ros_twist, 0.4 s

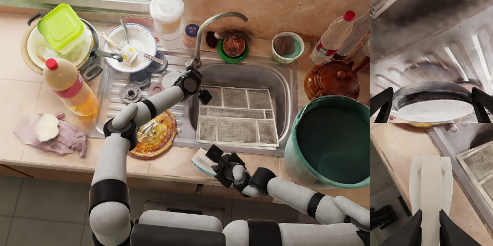R 247 -100 113, 31 49 -81, 85 -53 0, 17. L 569 45 42, 20 29 -94, -84 55 0, 88. Camera 3 -10 1225, 33 2 -94, 8 -100 0

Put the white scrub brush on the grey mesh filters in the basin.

right_twist: {linear: {x: 0.023, y: -0.005, z: -0.001}, angular: {x: -0.01, y: 0.01, z: -0.06}}
right_gripper: {position: 0.000}
left_twist: {linear: {x: -0.027, y: 0.003, z: 0.005}, angular: {x: 0.00, y: -0.01, z: -0.04}}
left_gripper: {position: 0.078}
